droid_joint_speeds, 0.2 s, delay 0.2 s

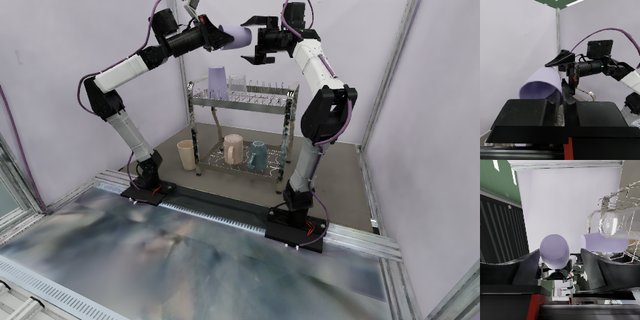R joints 34 79 112 -35 -23 88, 250 -24 553, 53 85 -4, -3 -3 -100, 92. L joints -68 66 90 -3 -19 8, 184 9 567, 62 -71 33, -75 -66 -1, 5. Camera -578 -304 584, 81 29 -51, 34 -94 0

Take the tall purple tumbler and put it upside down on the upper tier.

[0.01, 0.07, 0.04, 0.03, 0.01, 0.00, 0.00, 0.00, 0.00, 0.00, 0.00, 0.00, 0.00, 1.00]
